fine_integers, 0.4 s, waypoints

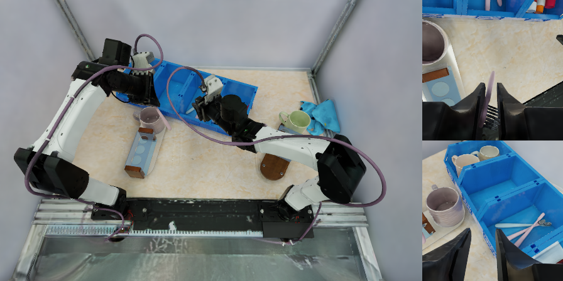R 324 25 252, 76 64 -12, 64 -77 3, 29. L 306 167 267, 46 -46 -76, -33 -88 34, 13. Camera -184 -14 874, 49 -1 -87, 1 -100 2
32385,2453,25228,-19381,-7369,-17405,2937,30618,16698,26654,25861,-3123,7528,1285

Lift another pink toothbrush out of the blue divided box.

38376,1160,18796,-25803,-4161,-17712,2434,29267,24798,23098,28584,-2742,10532,0
